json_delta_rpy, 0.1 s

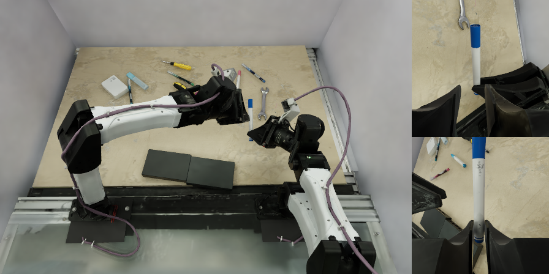R 224 -200 122, 73 57 -38, 28 -76 -59, 14. L 250 -155 175, 50 -62 -61, -27 -77 57, 35. Camera -186 -36 830, 49 -1 -87, -1 -100 0

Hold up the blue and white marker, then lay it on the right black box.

{"right": {"grip": 0.00}, "left": {"position": {"x": 3.7, "y": -4.8, "z": -5.4}, "rotation": {"roll": 0.1, "pitch": 0.0, "yaw": 0.2}}}
